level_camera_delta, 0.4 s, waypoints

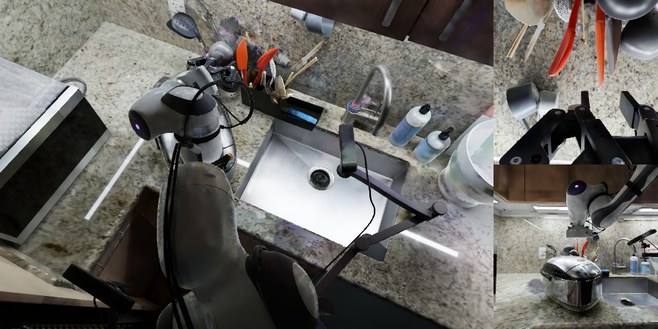R -57 656 621, 47 35 81, -87 0 50, 34. Camera 1008, 0 90 43, 100 0 0

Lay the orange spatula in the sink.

R504516507495498501499
